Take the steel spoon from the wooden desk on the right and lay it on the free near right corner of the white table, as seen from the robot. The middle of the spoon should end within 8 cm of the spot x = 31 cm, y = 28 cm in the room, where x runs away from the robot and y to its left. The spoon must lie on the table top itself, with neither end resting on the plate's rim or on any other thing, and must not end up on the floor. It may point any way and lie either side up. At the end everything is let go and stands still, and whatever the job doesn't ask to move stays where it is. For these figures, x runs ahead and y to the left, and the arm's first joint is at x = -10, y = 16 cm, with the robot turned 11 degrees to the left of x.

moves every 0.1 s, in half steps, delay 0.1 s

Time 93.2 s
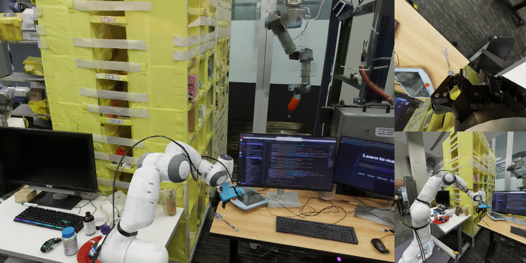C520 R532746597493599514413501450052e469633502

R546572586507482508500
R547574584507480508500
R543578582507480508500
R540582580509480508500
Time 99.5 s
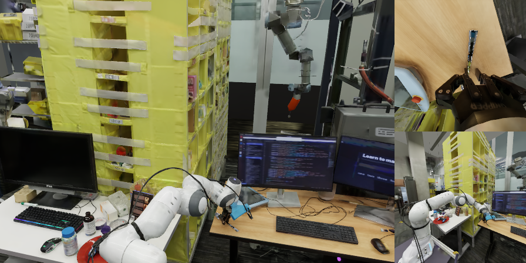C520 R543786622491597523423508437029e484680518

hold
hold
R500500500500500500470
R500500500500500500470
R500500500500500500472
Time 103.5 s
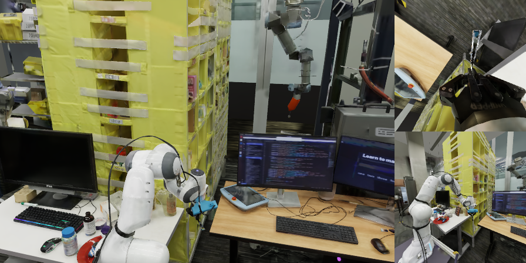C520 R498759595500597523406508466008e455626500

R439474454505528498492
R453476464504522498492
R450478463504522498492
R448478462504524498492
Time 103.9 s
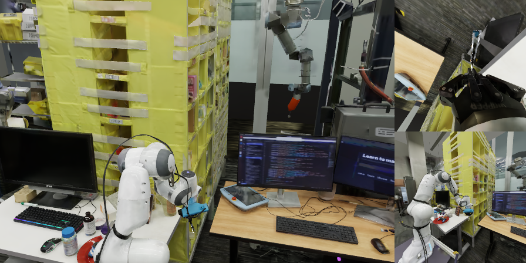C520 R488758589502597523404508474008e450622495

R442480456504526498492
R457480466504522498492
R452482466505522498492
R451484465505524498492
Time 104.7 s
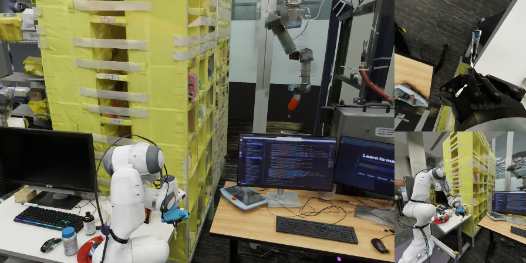C520 R469758576507597522401510491008e441616486

R441492462505526498492
R456490475505522498492
R452494475507522499492
R450498474507524499492
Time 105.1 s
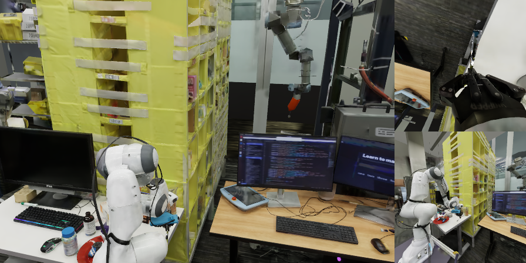C520 R459759569510597521401510499008e436614482

R443502470507526499492
R458498481505522498492
R455504482505522498492
R454510483507524499492
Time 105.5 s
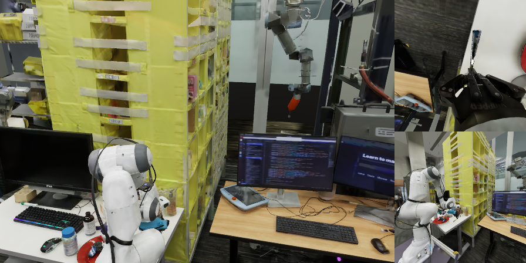C520 R449761562512597520401510507008e431613480

R453516482508526498492
R466514490506522497492
R476518498507518495492
R485520506507514495492
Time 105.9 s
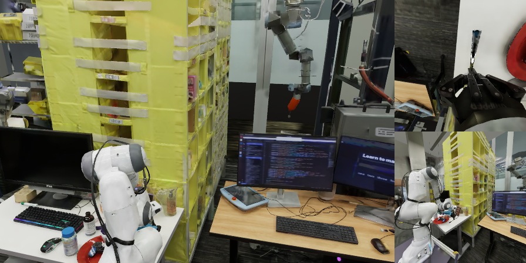C520 R440764556512598519401509514008e427614478

R490520510507512495492
R490520513507510495492
R494518515507510495492
R500516521507510495492
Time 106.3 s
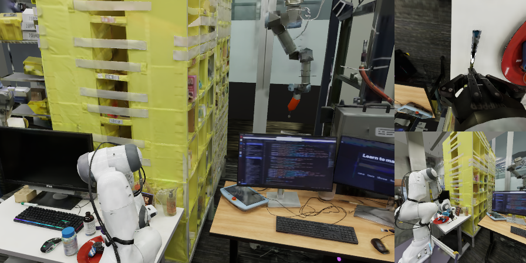C520 R436767553513597519402510515008e423615479

R504516521506510497492
R507514525506510497492
R507514525506510497492
R507514525506510497492
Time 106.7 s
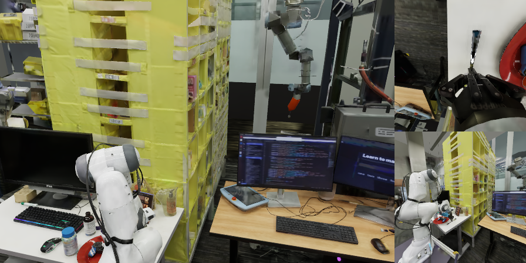C520 R434770552513597519402510516008e421616480

R509512526506510497492
R509508528506508497492
R513504530506508497492
R515502531508508498492
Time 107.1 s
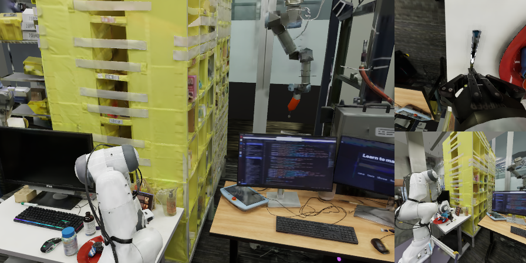C520 R433771551513597519402511515008e420617481

R515500531508510498492
R515500531508510498492
R512500527505508498492
R506502522504504498492
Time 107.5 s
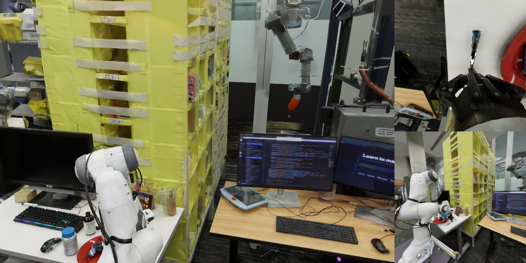C520 R435771553514597521402510519008e420618482

R503502515
R501502507
hold
hold
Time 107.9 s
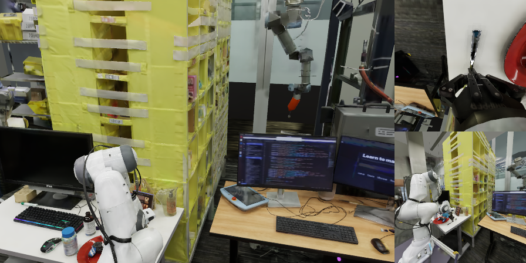C520 R435771555515596522403511520008e418619483

R497498498
R497496498
R497496498
R497496498
R497496498
R497496498
R499496497
R499496497
hold
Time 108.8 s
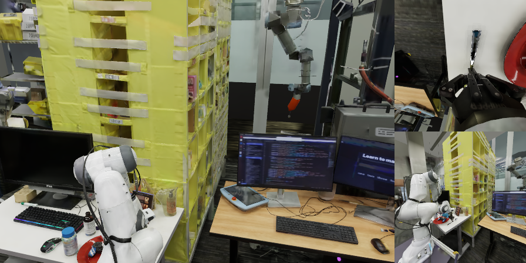C520 R435772555515596522403511519008e418619483

hold
hold
hold
R500500496
R500500496
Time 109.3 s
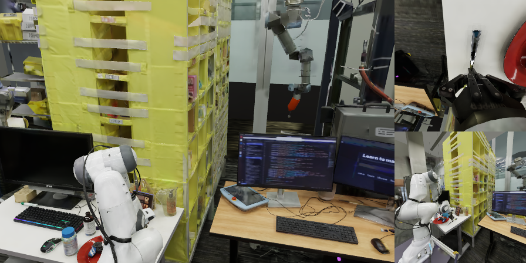C520 R435771556515596522403511520008e418619483

R500502496
R500502496
hold
hold
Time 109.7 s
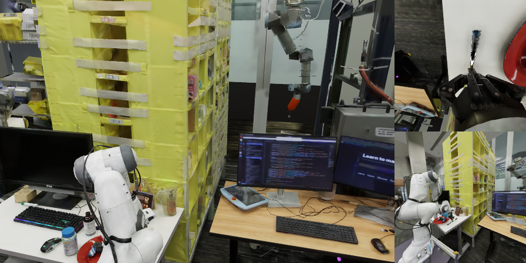C520 R435771555515596522403511520008e418619483

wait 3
R500506500
R500512500
R500514500
R503518502
R504520505
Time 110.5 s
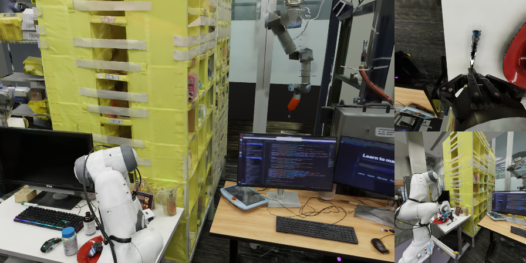C520 R435772554514597521402510520008e419619484

R505520507
R506522510
R506526510
R507526511
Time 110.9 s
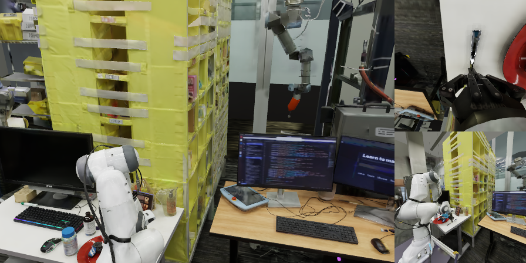C520 R434773554513597520402509520008e420619485

R507530511
R507532511
R507530513
R507532516
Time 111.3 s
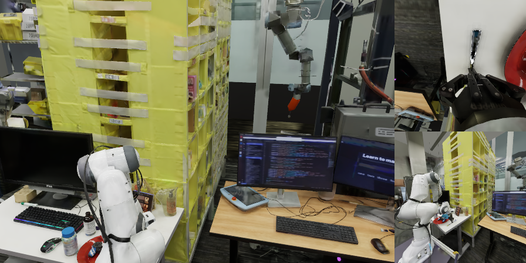C520 R434776553514597520402509520008e420620487

R506532517
R505530516
R506534515
R500500500500500500492
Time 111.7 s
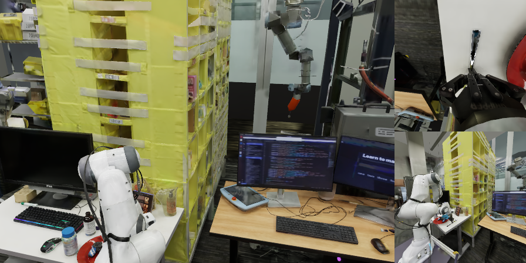C520 R435777554513597521402509520008e420621489

R500500500
hold
hold
R500500500500500500522
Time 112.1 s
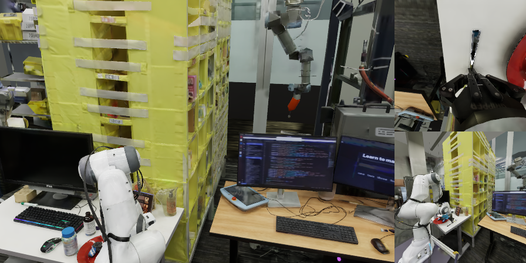C520 R435777554513597522402509520008e420621489

R500500500500500500522
R500500500500500500522
R501500498500500500513
hold
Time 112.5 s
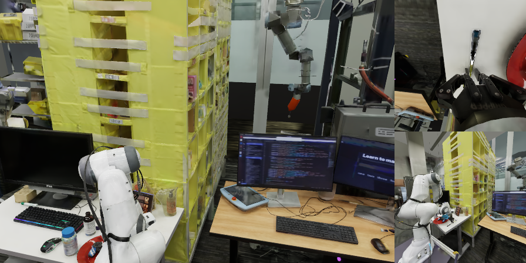C520 R435776554513597522402509520030e420621489

hold
hold
hold
hold
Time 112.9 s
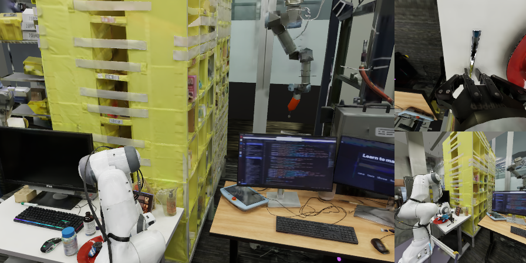C520 R435777553513597521402509520029e420621488

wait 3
R499480502500500500515
R499460502500500500515
R497418501500500500528
R493382496499500502520
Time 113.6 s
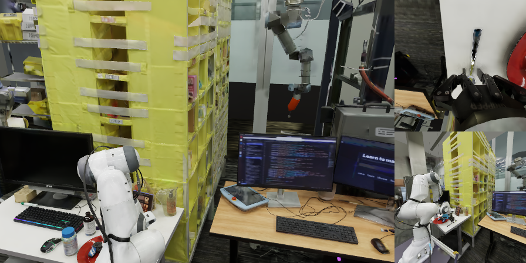C520 R436773555515596522403510520045e420619484

R489366491498498503527e522432347
R485360487497498505522e524440336
R485390487497498505513e524454369
R486418488497496505505e519468401
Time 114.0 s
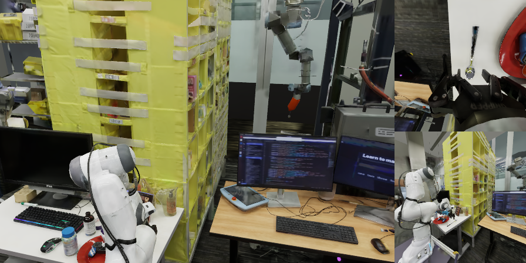C520 R436759555515596522403511522071e420613470

R488440493498496503500e515478428
R489460499498496503500e512486454
R494476503
R500486509
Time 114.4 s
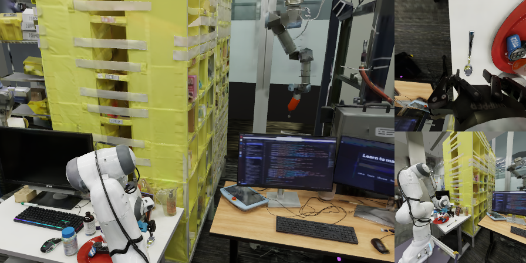C520 R434753552513597520403508522071e422610462

R503488511
R504488514503494499500
R503488515504494498500
R501490514
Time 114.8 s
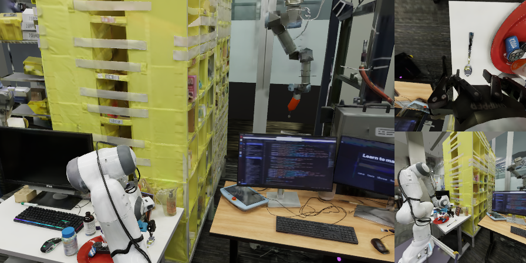C520 R434753552513597520403508521071e423610461

R499492513
R500492512
R501494510
R503496506
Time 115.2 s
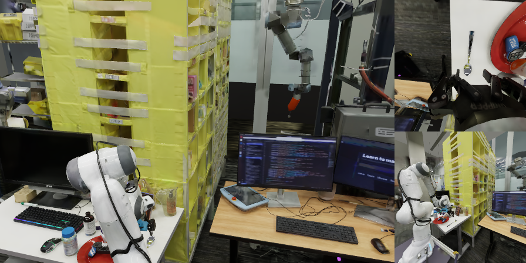C520 R434752553513597521402508519071e423610461

R504496505
R503498502
hold
hold
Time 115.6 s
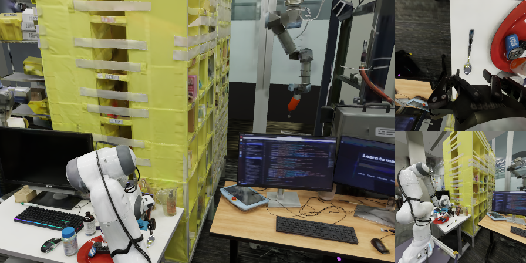C520 R434751554513597522402509520071e422610461

hold
hold
hold
hold
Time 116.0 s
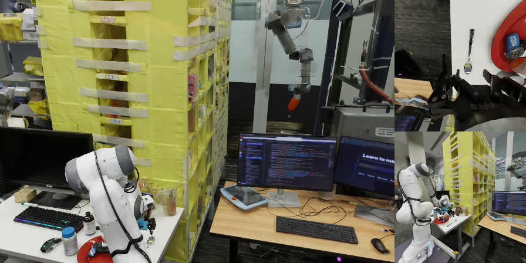C520 R434751554513597522402509520071e422610461

hold
hold
hold
hold
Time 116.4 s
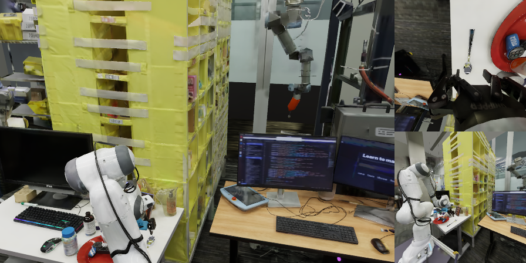C520 R434751554513597522402509520071e421610460

hold
hold
hold
hold
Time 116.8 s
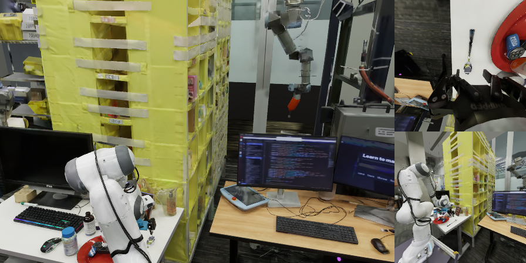C520 R434751554513597522402509520071e421610461

hold
hold
hold
hold
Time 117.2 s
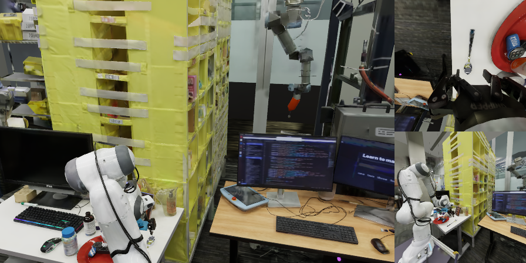C520 R435751554513597522402509520071e421610461

done
